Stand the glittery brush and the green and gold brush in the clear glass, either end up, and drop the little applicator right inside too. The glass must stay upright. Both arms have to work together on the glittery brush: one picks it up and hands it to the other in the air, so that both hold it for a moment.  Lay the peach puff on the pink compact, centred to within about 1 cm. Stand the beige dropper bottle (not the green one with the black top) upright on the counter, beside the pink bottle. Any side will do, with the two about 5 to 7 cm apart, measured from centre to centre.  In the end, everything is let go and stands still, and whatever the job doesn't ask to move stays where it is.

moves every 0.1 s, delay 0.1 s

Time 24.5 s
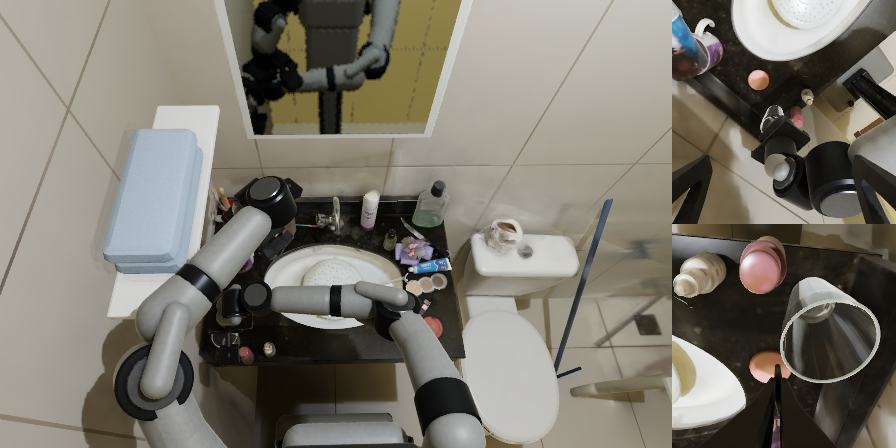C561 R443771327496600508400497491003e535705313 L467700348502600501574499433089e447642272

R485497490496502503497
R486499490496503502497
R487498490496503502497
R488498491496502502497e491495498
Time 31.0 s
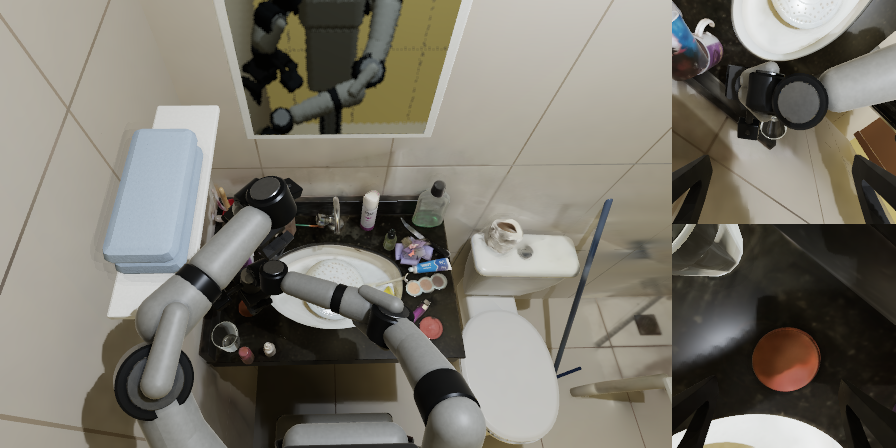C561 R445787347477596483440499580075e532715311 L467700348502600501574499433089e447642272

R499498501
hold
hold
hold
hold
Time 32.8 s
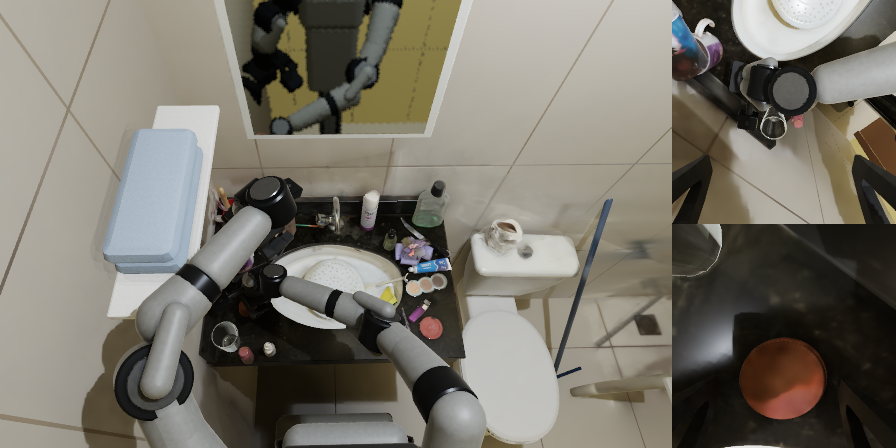C561 R445796347476595482442501582075e529719310 L467700348502600501574499433089e447642272

R497508498
R497506499
R497504499502498501469
R498502500502499501469
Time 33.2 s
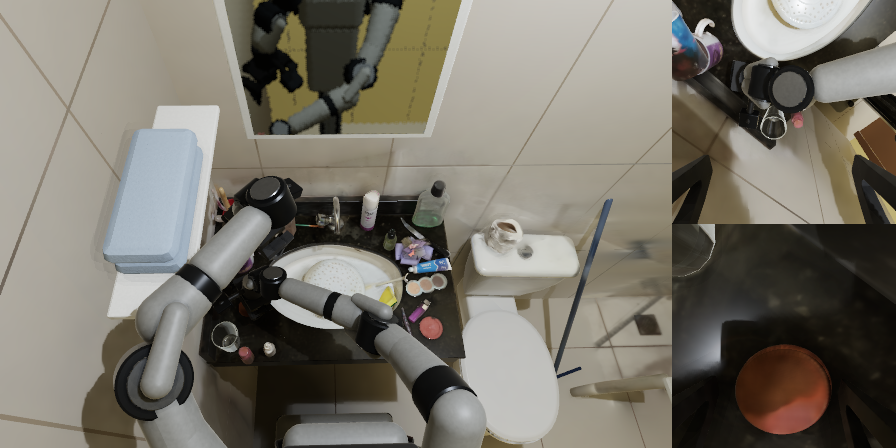C561 R444799347476596482442501582069e527720309 L467700348502600501574499433089e447642272

R499501500501499501482
R499501499501499500495
R499500499501499500495
R500501499501499500495
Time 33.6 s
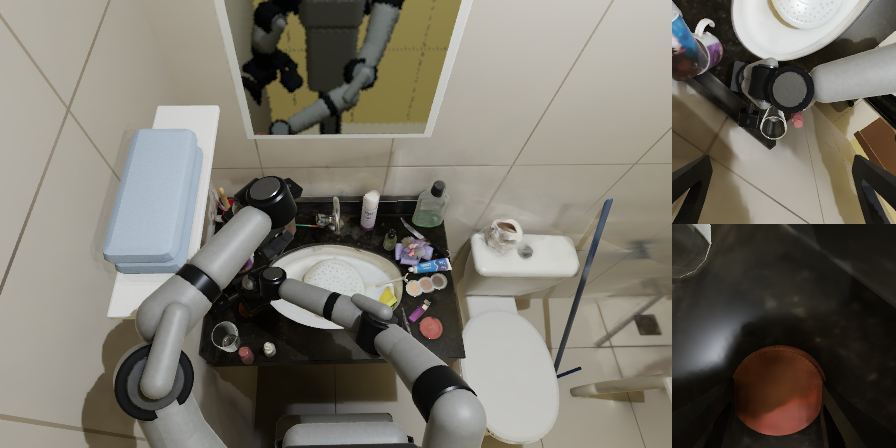C561 R444799347476596483442500582050e527720309 L467700348502600501574499433089e447642272

R500497499500499500505
R500493500
R503483502
R506473503
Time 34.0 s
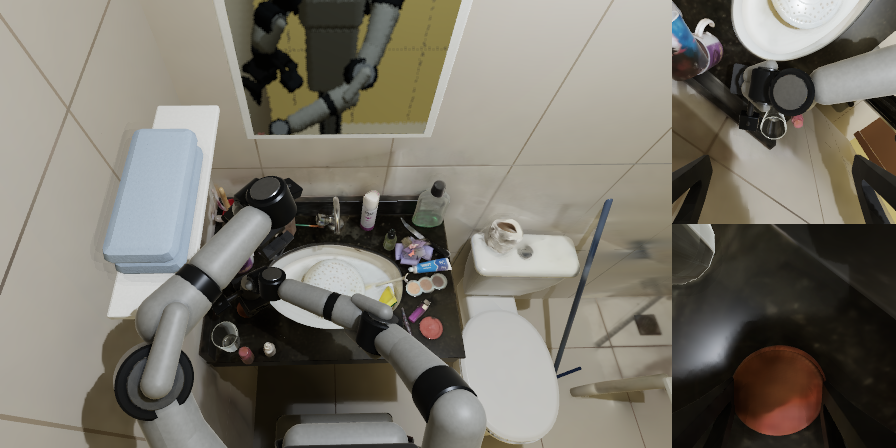C561 R443797347475595483441499581050e528720309 L467700348502600501574499433089e447642272

R517473503501497499500
R527478501501494499500
R539493500500493498500
R543502500500491498500
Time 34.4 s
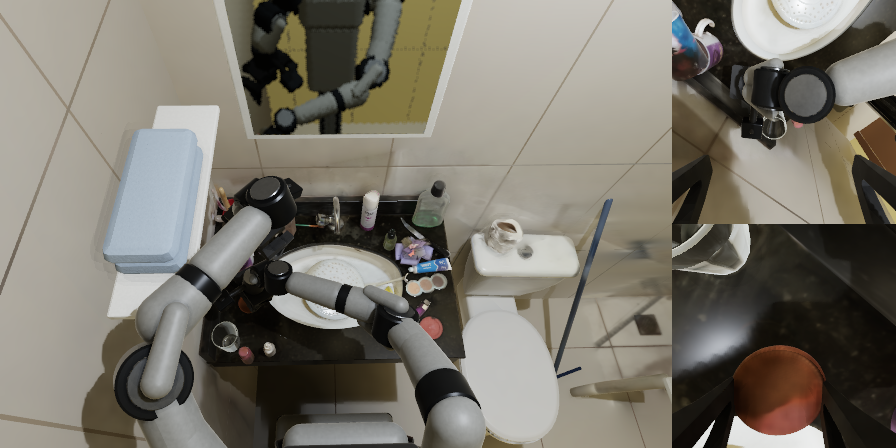C561 R446787346475595483438497578050e535716312 L467700348502600501574499433089e447642272

R543506498500490498500
R541505496499490498500
R540503497500490498500e533501497
R540503497500490499500e533501496
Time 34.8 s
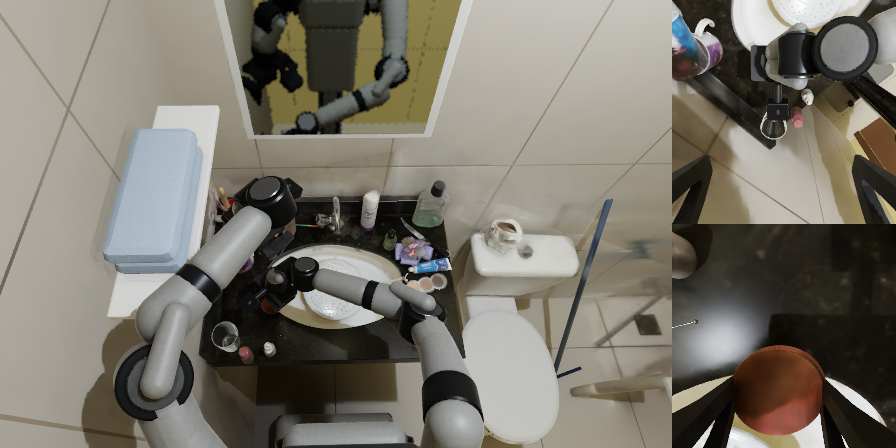C561 R461788346478596481428498569050e549715313 L467700348502600501574499433089e447642272

R540504497500491499500
R541503499500492499500
R540501497500491499500
R538500497500490499500
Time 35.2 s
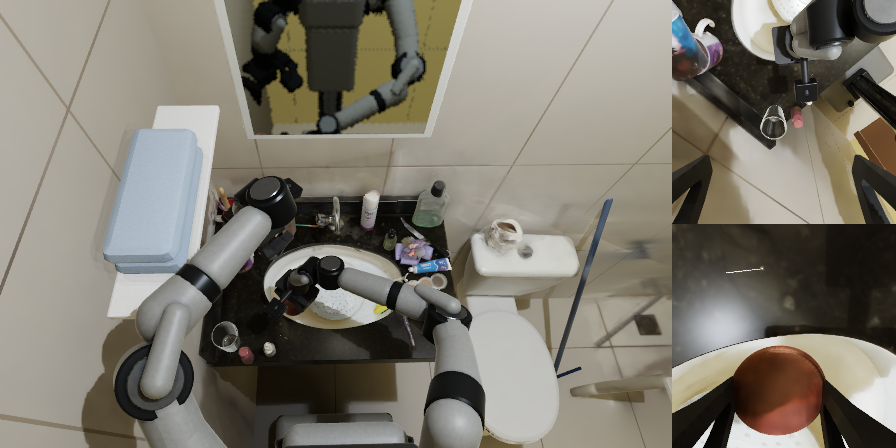C561 R478790345482596479418497557050e562714311 L467700348502600501574499433089e447642272

R539500497500491499500
R540500496500491499500e526498491
R540499496499491499500e525498490
R540499498500492499500
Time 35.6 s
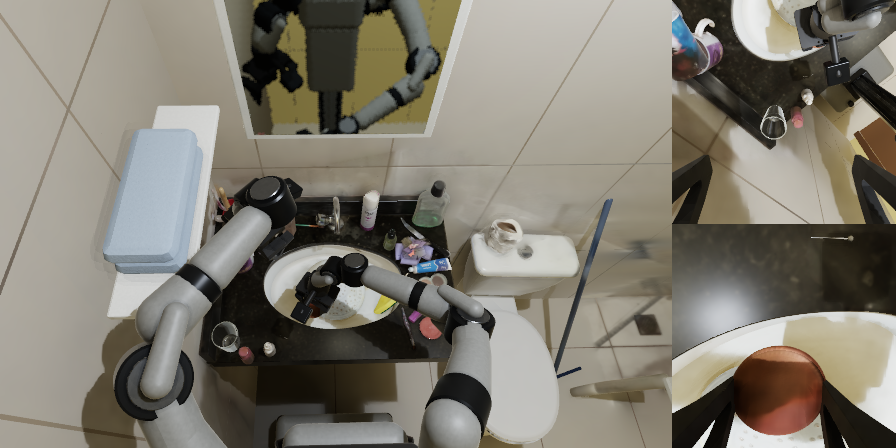C561 R492790344485596476411497545050e572712308 L467700348502600501574499433089e447642272

R540498499500492499500
R539496500500492499500
R538494501501492499500
R539494501501492499500
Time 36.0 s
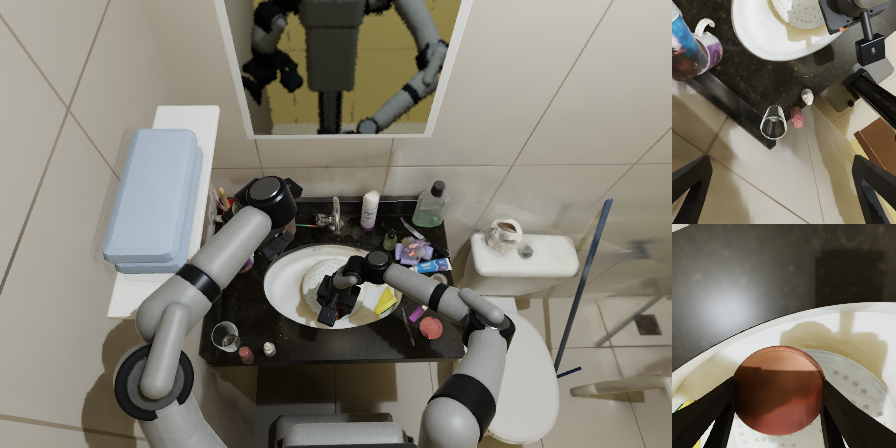C561 R506790342488596474406497534050e580709305 L467700348502600501574499433089e447642272

R540495500500492499500
R539495501500493499500e517496490
R540496502501494499500e516497489
R540497500501494499500
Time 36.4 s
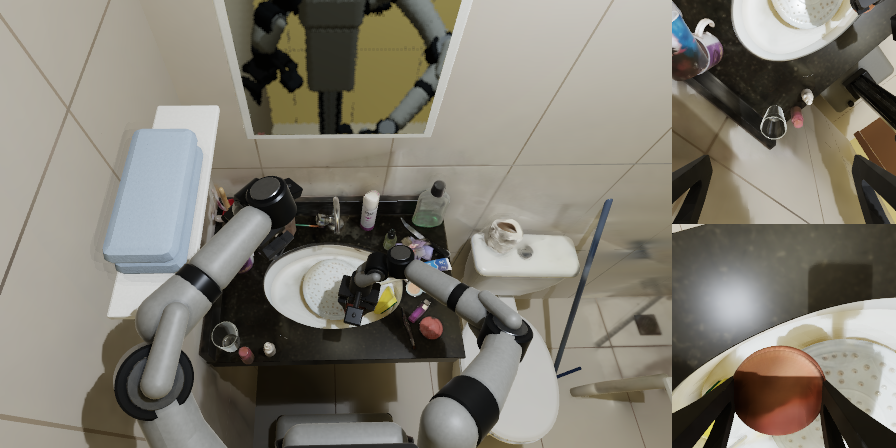C561 R521788342490596473403497523050e586706302 L467700348502600501574499433089e447642272

R539499497500493499500
R538498499500493499500
R540497501500494499500
R540498500500494499500
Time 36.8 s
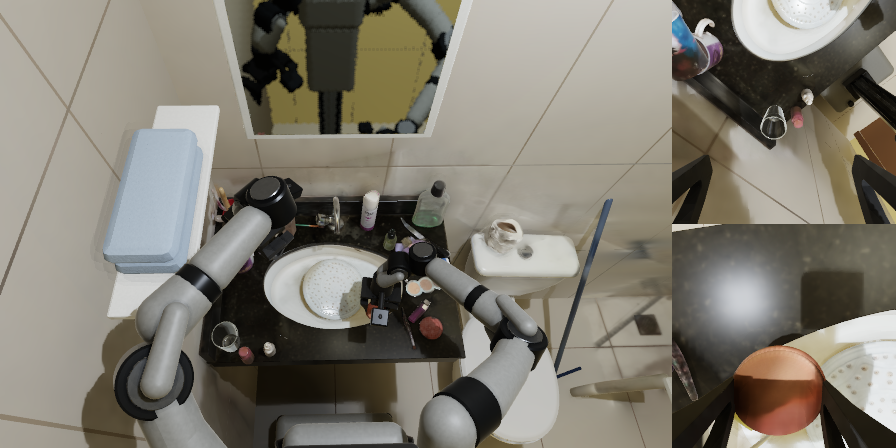C561 R533787341494596472401497514050e591705299 L467700348502600501574499433089e447642272

R539498500500495499500
R538498500500495499500
R538498499500495499500
R537499499500495500500
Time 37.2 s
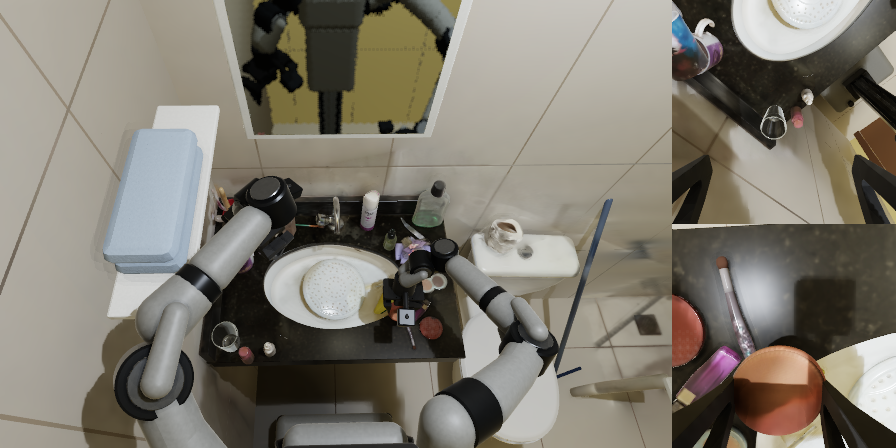C561 R550786341498596471400499504050e594703296 L467700348502600501574499433089e447642272

R523500500
R520500500500498499500
R521499499500496500500
R522499500500497500500
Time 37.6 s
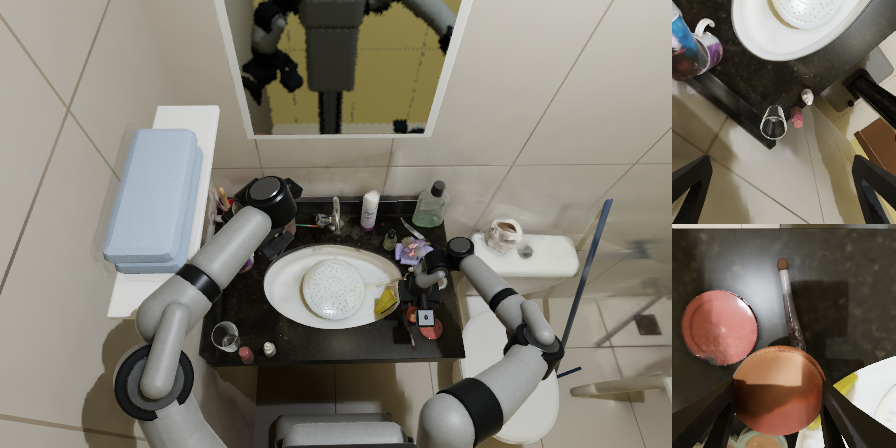C561 R560787340500596470400499498050e596702295 L467700348502600501574499433089e447642272

R516500500
R512500500500499500500
R511499501
R512499501500498500500
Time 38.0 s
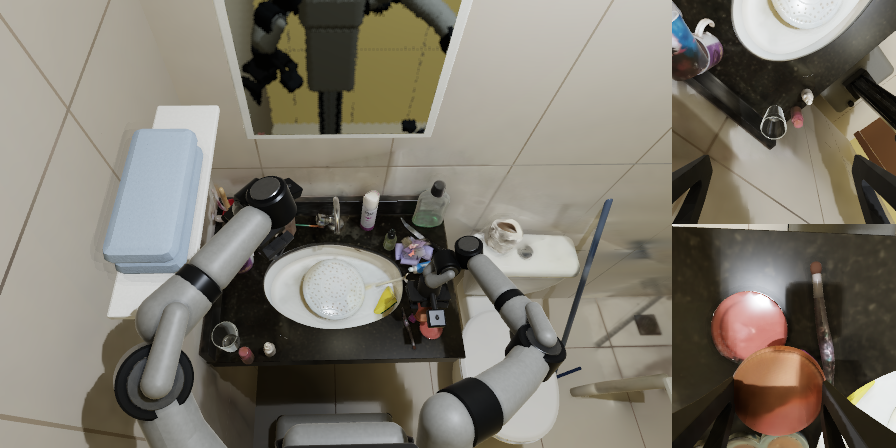C561 R565787340501595470400500495050e596702294 L467700348502600501574499433089e447642272

R510499500
R509499501
R508499501501499500500
R509500500
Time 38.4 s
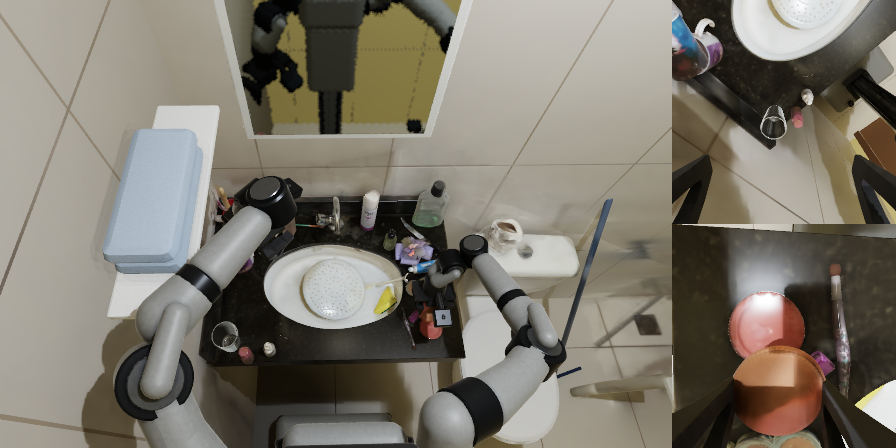C561 R569786340502595470400500493050e597703294 L467700348502600501574499433089e447642272

R509500499500499500500
R505499500
R502499502
R501499502
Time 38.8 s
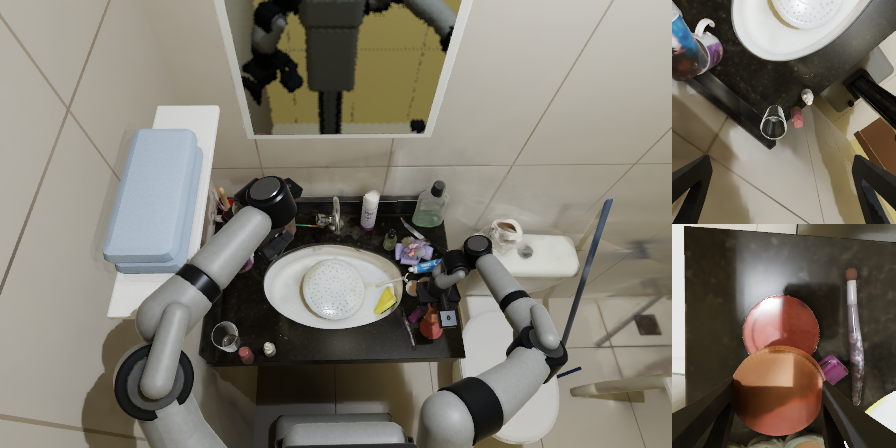C561 R572787340502595470400500492050e597703294 L467700348502600501574499433089e447642272

R501498501
R501498501
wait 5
R500502498
R500505495
R500511488
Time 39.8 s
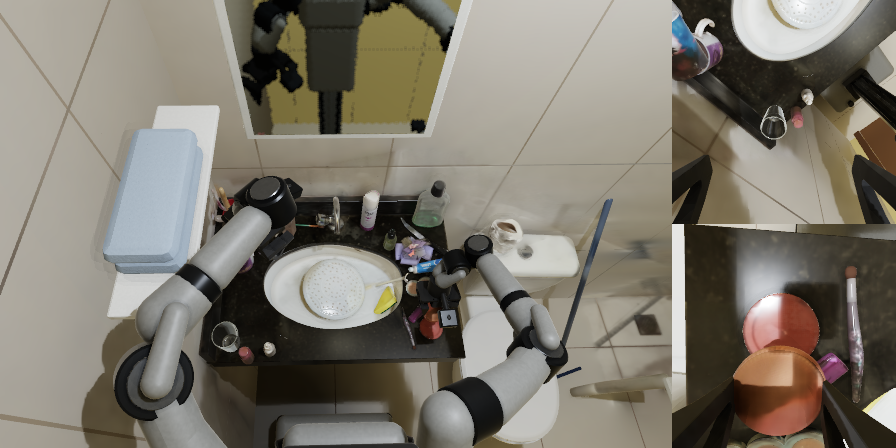C561 R572787340502596470400499492050e598704293 L467700348502600501574499433089e447642272

R501515484
R501515484
R502513490
R502511494
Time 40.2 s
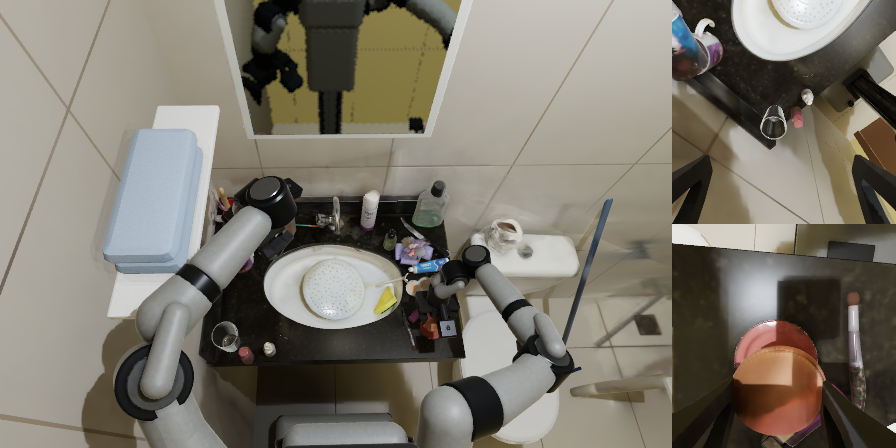C561 R572791334502595470400499491050e601706290 L467700348502600501574499433089e447642272

R501510496
R501509496
R501506498
R501506499
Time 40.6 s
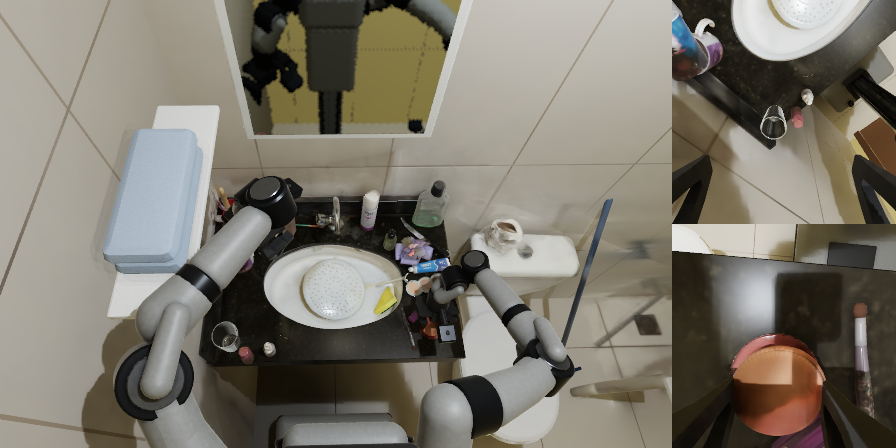C561 R572794333502595470400499491050e601708289 L467700348502600501574499433089e447642272

R500507500
R500508500
R500506500500501499523
R499503501500501499523
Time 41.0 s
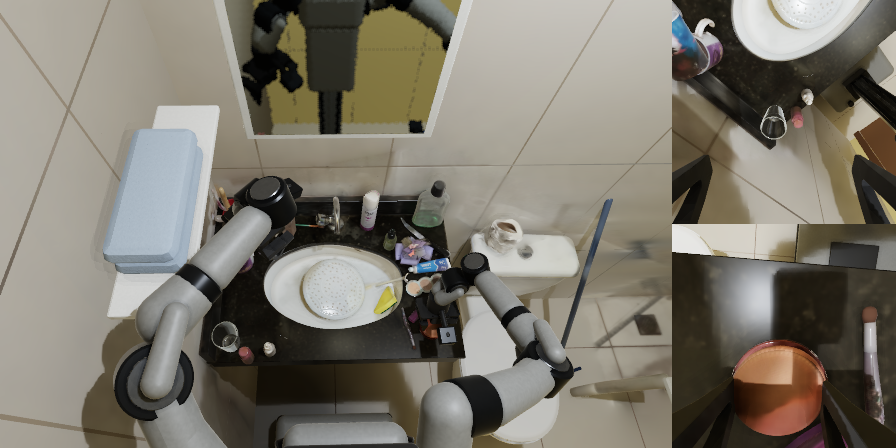C561 R573796332502595470400500491054e602709289 L467700348502600501574499433089e447642272

R499502501500501499515
R500502501
R501502500
R501502500
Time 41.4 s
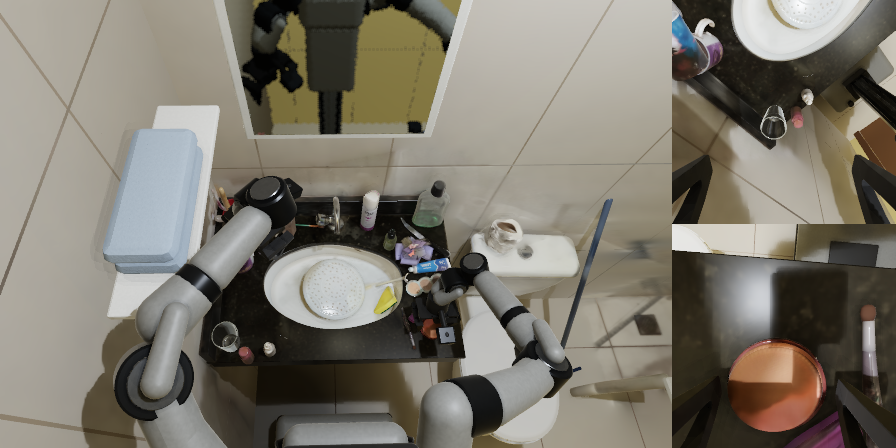C561 R572797332502595470400499492072e601710289 L467700348502600501574499433089e447642272

hold
hold
hold
R500497500 L505502499499502500460
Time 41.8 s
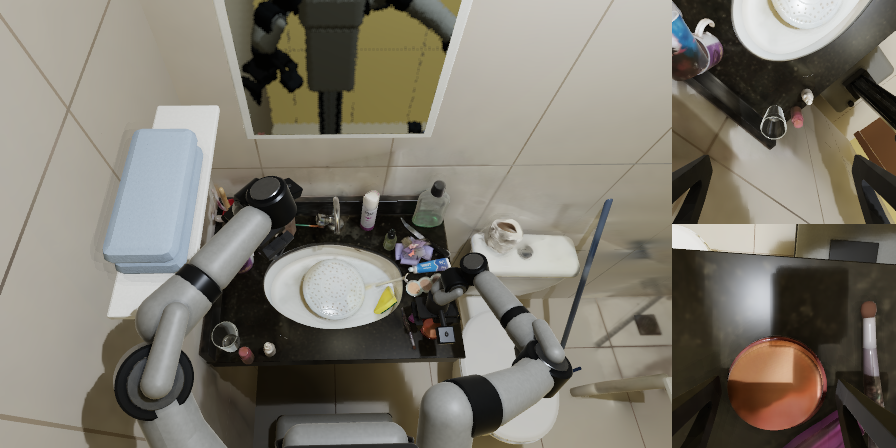C561 R572797333502595470400500493072e601709289 L467700348502600501574499433089e447642272

R500493500 L510503498499504500460
R501482501 L521507496498508499460
R502473502 L531510494497512499472
R511469505501505502500 L538511492496515499488e518495502
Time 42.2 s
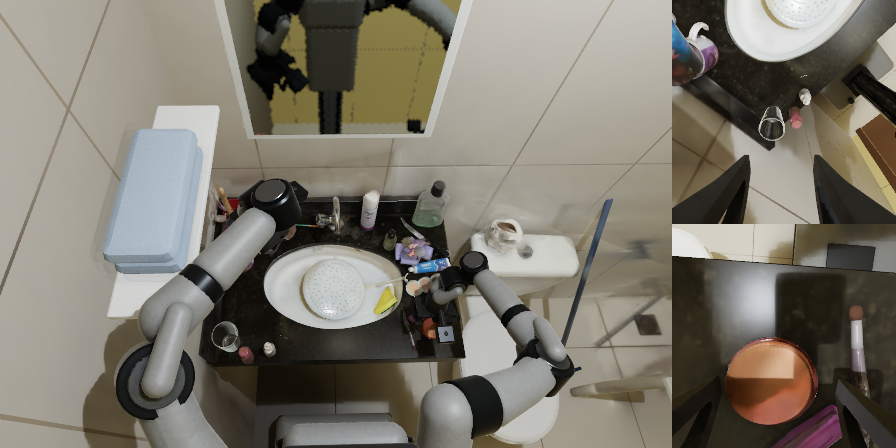C561 R571793332502595469400499492072e602707289 L471701347502600499570498429035e448642273

R518470509502510504500 L537512492496515499500e520495501
R526477509502515506469 L533510492497514500500
R529481510502518507469 L533509492498514499500
R531483509502519507481 L534511490497515498500
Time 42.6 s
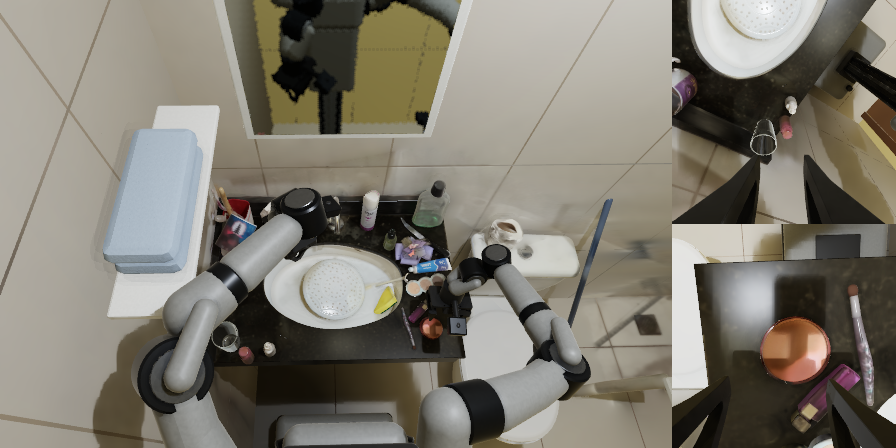C561 R578783336492596472400494507050e604700286 L484706345503600493555493417027e453641274

R532485506501519507500 L537511490496516498500
R520490502500511504500 L535512490496516498500
R507496500500503502500 L535513489496517497500
R496498500 L534512489496517497500
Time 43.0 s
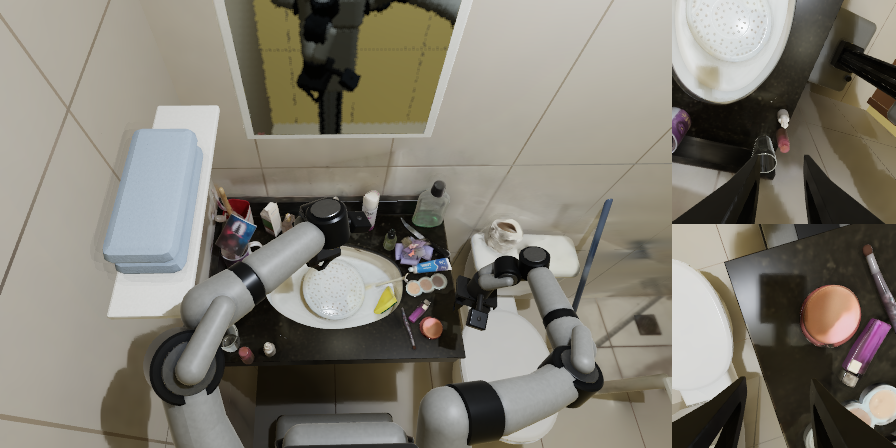C561 R589779338481595476405489528039e606697283 L497710341504599488536488407027e456642277

R496498500 L533512489496517497500
R498498500 L533513489497518497500
R498498500 L534514490497519497500
R498498501 L533515491496519496500
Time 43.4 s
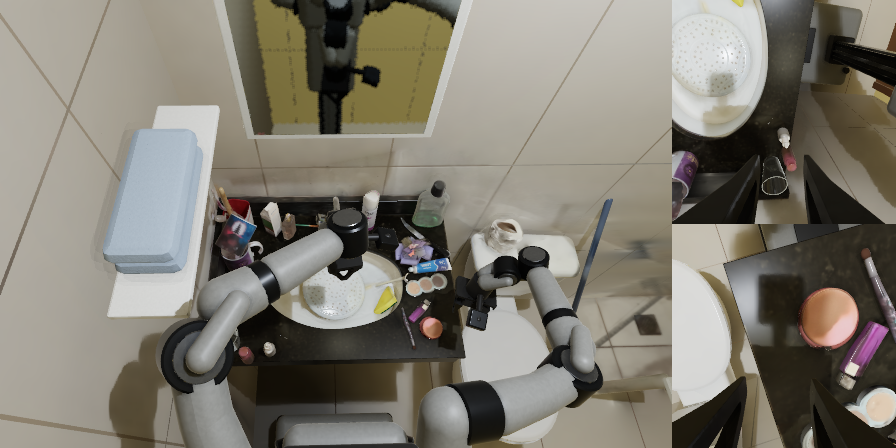C561 R588779338481595475405488527039e606697283 L510715338505599483513483402027e459643281

L533515491496519496500
L531516492497519496500
L530517493498520496500
L529520495498520495500
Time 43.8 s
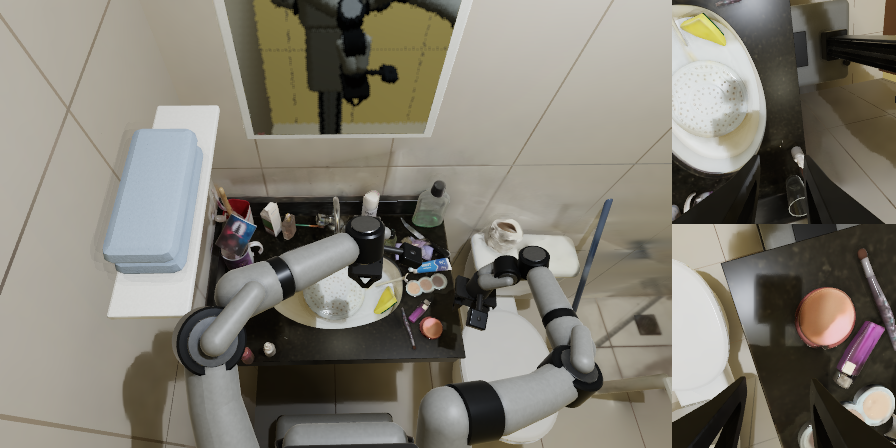C561 R588779338480595475405487527039e606697283 L522721336505598479486480403027e462647286

L528521497498519495500
L527524499499519496500
L525525501500519496500
L523528500500518496500
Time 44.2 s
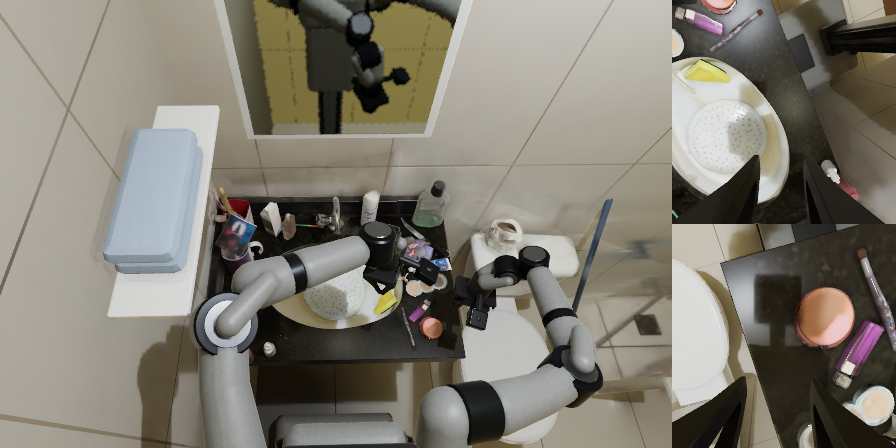C561 R588779338480595475405487527039e606697283 L531728335505597477463480409027e464652292

L521530501501516496500
L519531502502515497500
L516534501502514498500
L515535499502514498500
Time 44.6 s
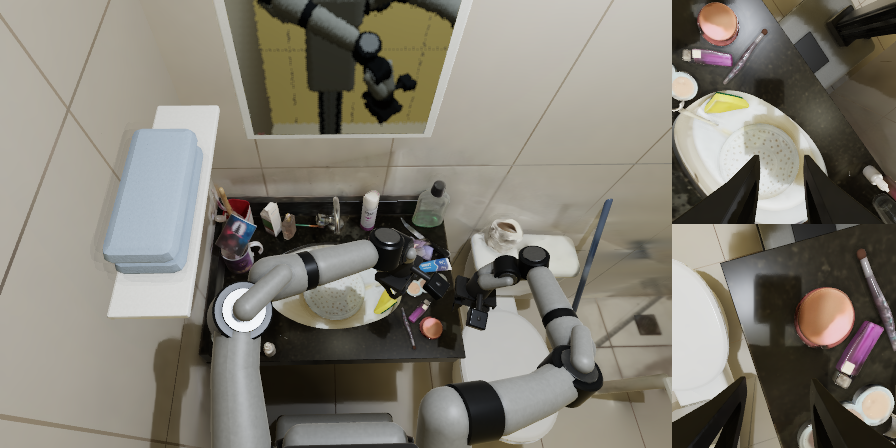C561 R588779338480595475405487527039e606697283 L541740336504597478440485422027e469660299

L515535498502514498500
L514535496502513499500
L513535495502512499500
L513535493503513499500
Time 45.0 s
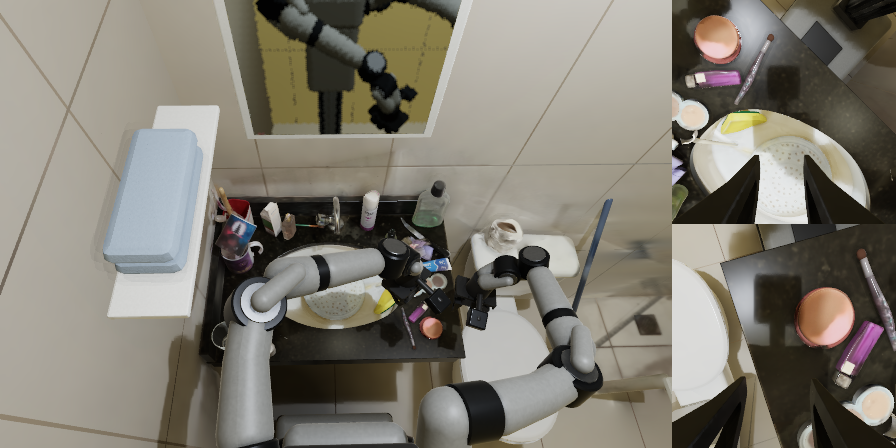C561 R588779338480595475405487527039e606697283 L546753336502598480426488433027e473667303

L513534492503513499500
L513534490503513499500
L514533489503513498500
L513533487503513498500
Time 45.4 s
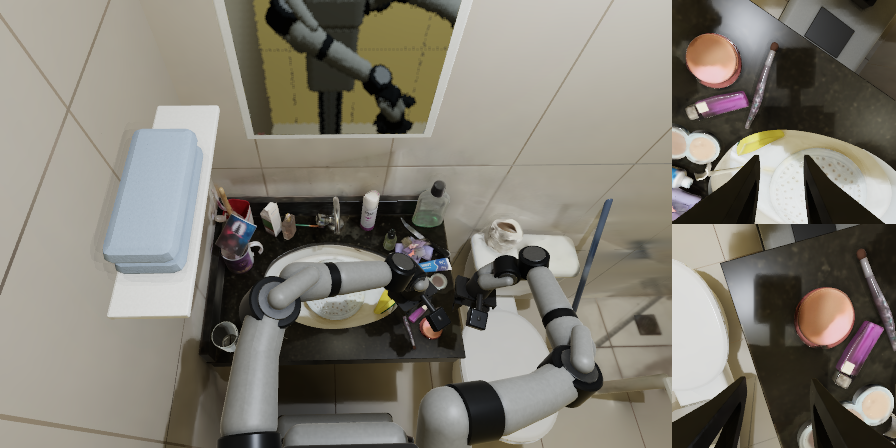C561 R588779338480595475405487527039e606697283 L551766334501599485416493447027e478674306

L513532485502513499500
L508520489501508499500
L508516490501507499500
L508517491502508499500
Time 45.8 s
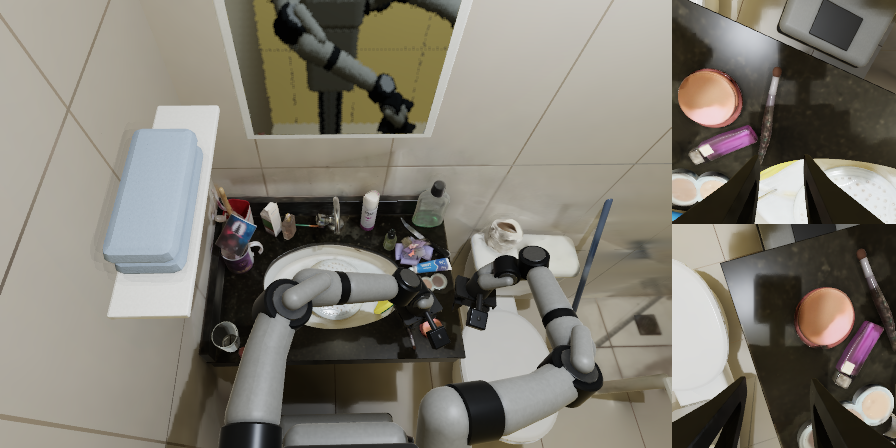C561 R588779338480595475405487527039e606697283 L555776330501599487409495459027e482680307

L507520489502508499500
L506513490501505499500
L505509493501504499500
L504509495501505499500
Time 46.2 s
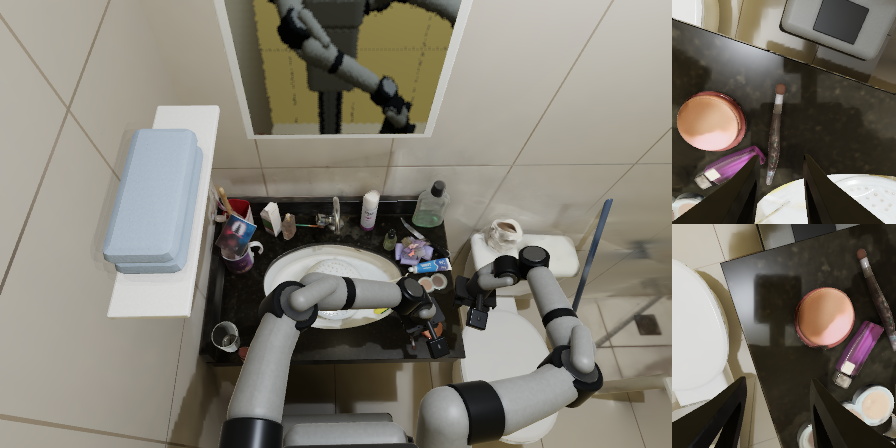C561 R588779338480595475405487527039e606697283 L557781327501599490406497466027e484683307

L503511493501505500500
L503509493501504500500
L504507495501504499500
L503507496501503499500
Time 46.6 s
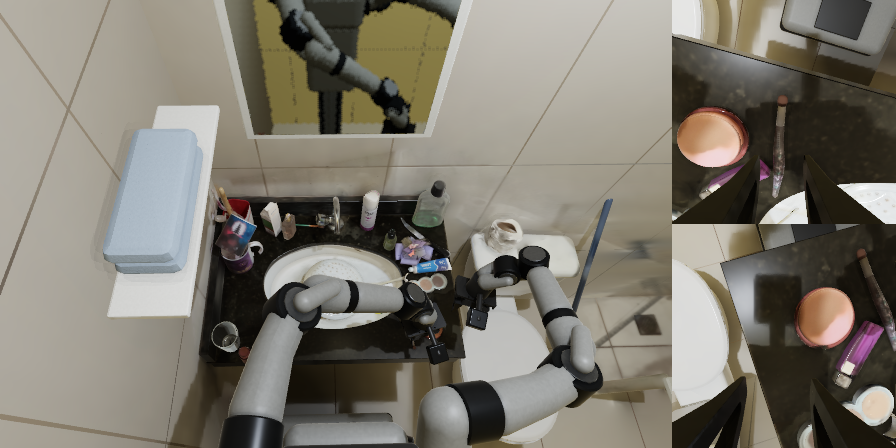C561 R588779338480595475405487527039e606697283 L558784325501600491404498471027e485684307

L502508495501503500500
L502508495501503500500
L502505497
L501503499
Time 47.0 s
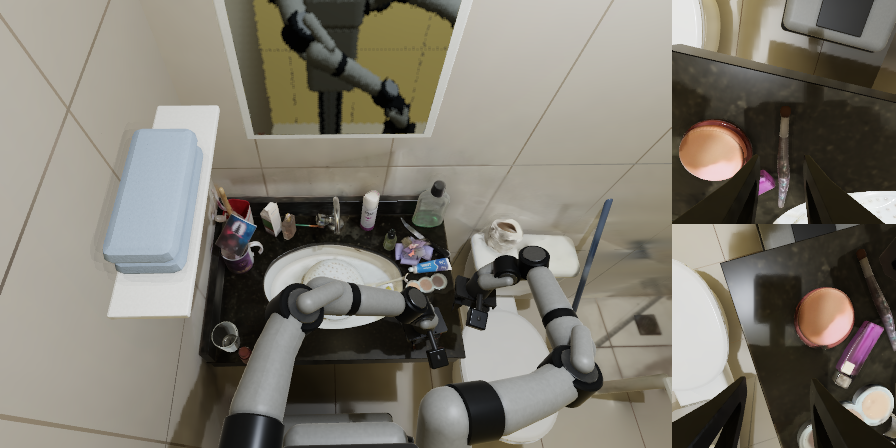C561 R588779338480595475405487527039e606697283 L559786323501600492403499474027e486685307

hold
hold
hold
hold
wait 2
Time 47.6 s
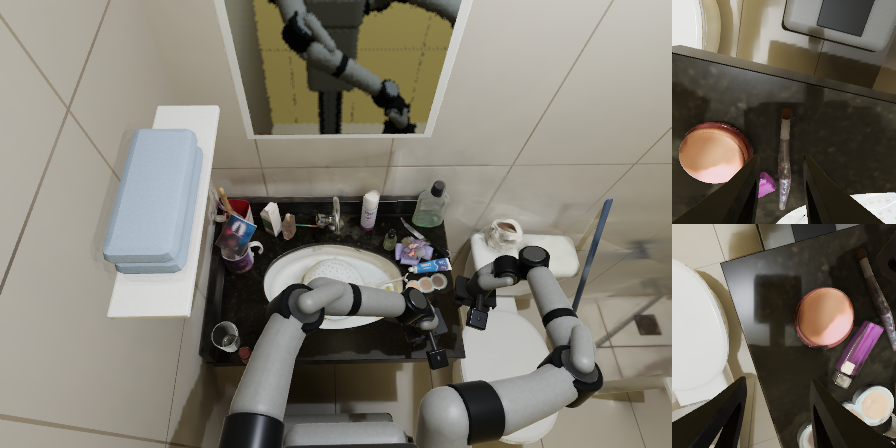C561 R588779338480595475405487527039e606697283 L559786323501600492403499474027e487686307

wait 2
L499505500
L499510500
L498516499
L500517498
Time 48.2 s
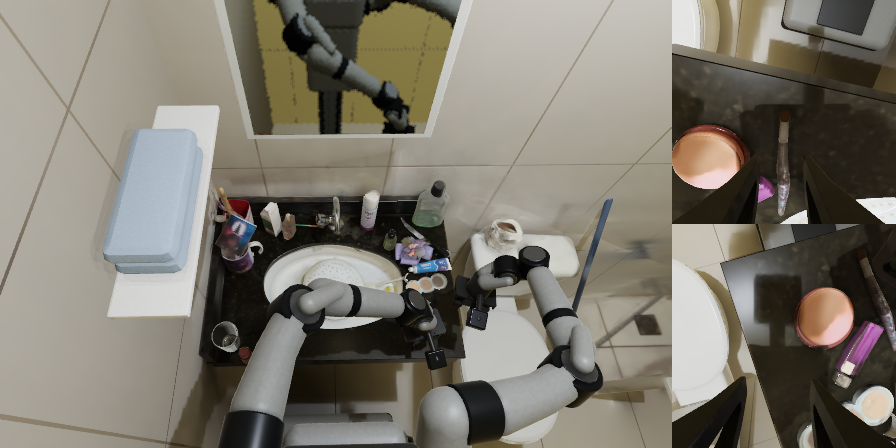C561 R588779338480595475405487527039e606697283 L559789324501600493403499475027e487687308

L500515498
L501512498
L501507499
L501506498
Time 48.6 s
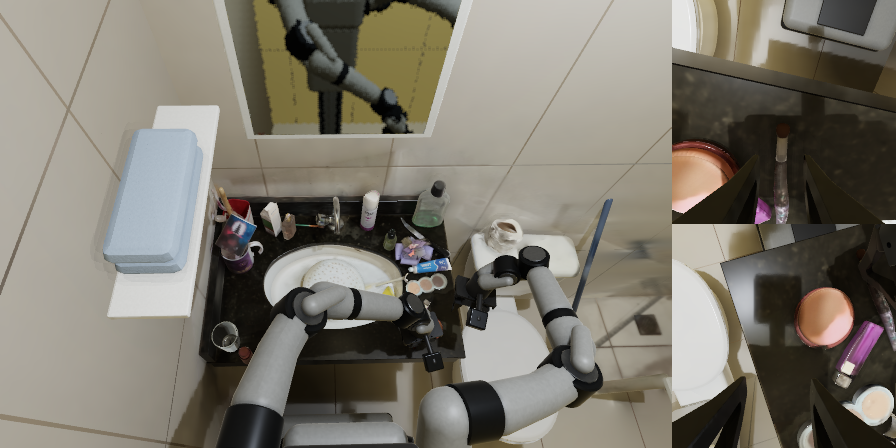C561 R588779338480595475405487527039e606697283 L559795323501600493403499475027e488691308

L501506499
L500508499
L500508499
L500505499
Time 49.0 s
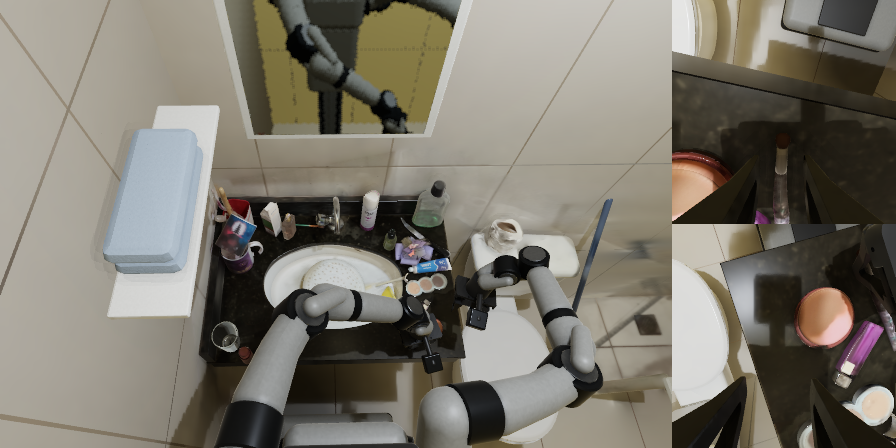C561 R588779338480595475405487527039e606697283 L559798323501600492403499475027e488693308

L501503499
L501502500
L500502500500501500472
L500501500500501500472
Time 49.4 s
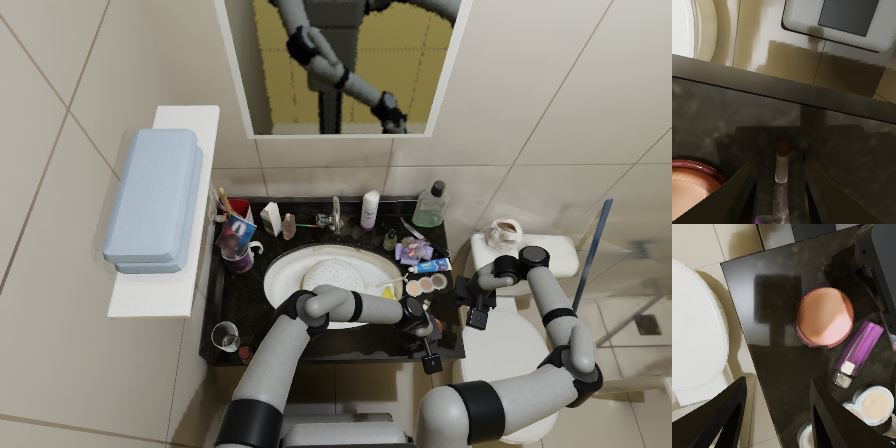C561 R588779338480595475405487527039e606697283 L559799323501600492403499475021e489694308

L500500500500500500485
L500500500500500500494
L500500500500500500494
L500500500500500500494
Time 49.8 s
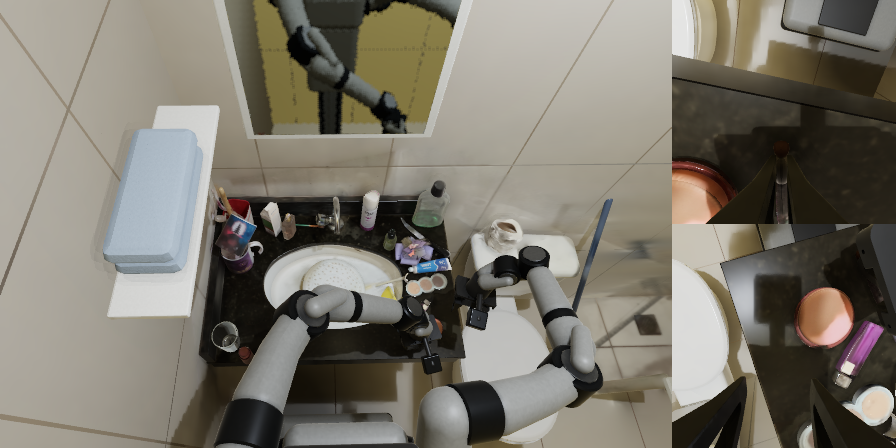C561 R588779338480595475405487527039e606697283 L559799323501600492403499475006e489694308

L500497500
L500495500
L499483500
L499471501
L489466505499506500494
L477469508498512500494
